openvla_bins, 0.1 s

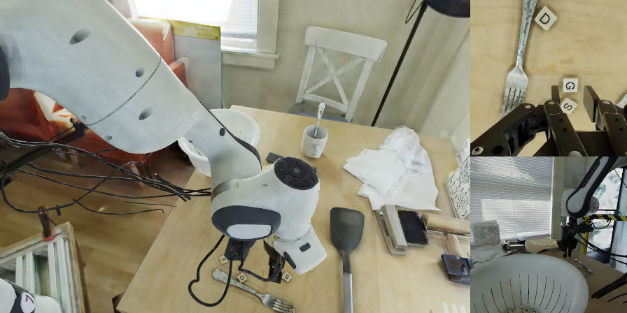R 97 269 638, 2 72 69, 25 -67 70, 30. Camera 688, -2 -72 -70

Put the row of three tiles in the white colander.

128 130 130 128 128 128 88
